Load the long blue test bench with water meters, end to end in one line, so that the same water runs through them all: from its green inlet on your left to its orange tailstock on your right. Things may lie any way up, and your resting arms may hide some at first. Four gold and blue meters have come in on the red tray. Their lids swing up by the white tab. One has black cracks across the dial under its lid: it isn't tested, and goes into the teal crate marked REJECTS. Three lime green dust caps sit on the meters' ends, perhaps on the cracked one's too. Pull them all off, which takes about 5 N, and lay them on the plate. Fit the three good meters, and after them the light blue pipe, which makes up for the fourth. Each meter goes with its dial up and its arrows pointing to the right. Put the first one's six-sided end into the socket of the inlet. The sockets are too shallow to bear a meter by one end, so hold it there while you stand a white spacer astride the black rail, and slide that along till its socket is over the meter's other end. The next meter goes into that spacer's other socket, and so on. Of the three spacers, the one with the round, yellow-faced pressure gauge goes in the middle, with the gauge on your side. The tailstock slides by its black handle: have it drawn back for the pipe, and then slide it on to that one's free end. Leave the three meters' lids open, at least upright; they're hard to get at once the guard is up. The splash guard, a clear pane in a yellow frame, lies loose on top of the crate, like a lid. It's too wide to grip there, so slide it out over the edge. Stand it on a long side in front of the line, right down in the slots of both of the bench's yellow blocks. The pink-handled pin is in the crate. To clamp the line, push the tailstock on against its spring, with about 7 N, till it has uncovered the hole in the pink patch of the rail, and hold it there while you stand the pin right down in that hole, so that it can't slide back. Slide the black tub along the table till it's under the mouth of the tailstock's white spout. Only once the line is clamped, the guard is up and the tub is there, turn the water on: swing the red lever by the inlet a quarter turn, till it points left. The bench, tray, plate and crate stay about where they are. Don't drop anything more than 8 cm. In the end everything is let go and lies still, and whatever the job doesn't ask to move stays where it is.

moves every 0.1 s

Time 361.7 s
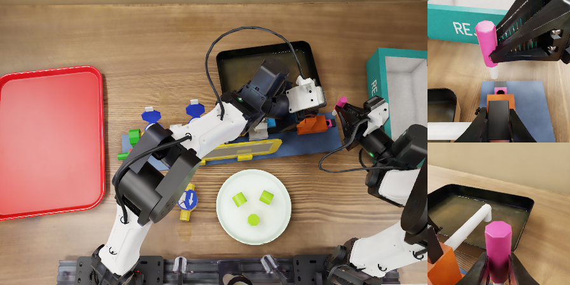C572 R573700339449519584586500551015 L558699333586550510512500401014

R499513497
R499509497
R499508497
R499508497
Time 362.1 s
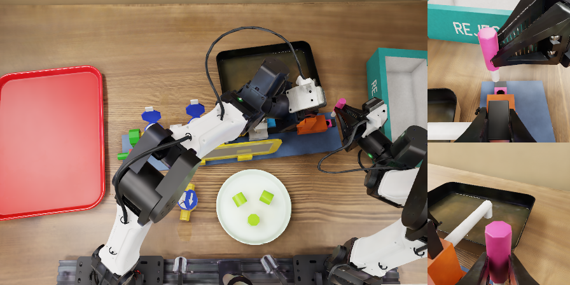C572 R573701339449520584586501551015 L558699333586550510512500401014

R499507498
R499504499
hold
hold
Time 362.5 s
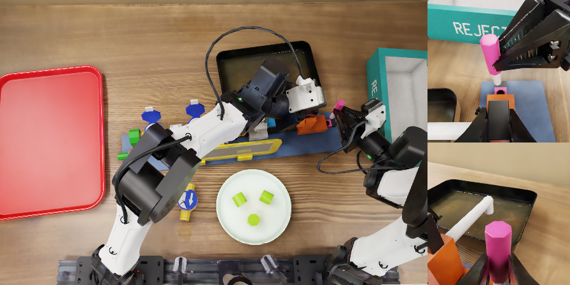C572 R573703338449521584586502552015 L558699333586550510512500401014

hold
R500505499
R500509499
R500512498498500501490
R500508499
